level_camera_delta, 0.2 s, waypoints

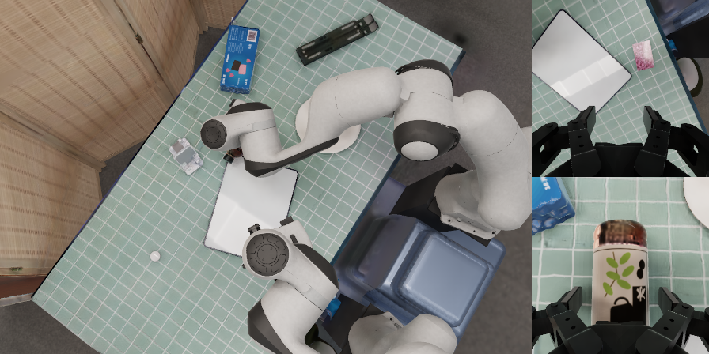R -61 1331 373, 19 94 29, 84 -1 -54, 85. L 0 1065 3, 0 100 0, 47 0 -88, 55. Camera 1371, 0 99 17, 100 0 0

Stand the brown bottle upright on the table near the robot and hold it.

R501503500500500501500 L500500500500500500500
